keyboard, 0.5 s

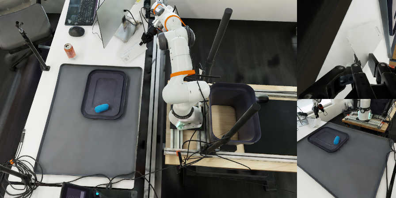R -53 1434 1206, -65 54 -53, -42 -84 -34, 20. Camera 1478, 0 89 45, 100 0 0

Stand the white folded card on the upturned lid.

> d12 r58 w13 k1 e4 j4 x20
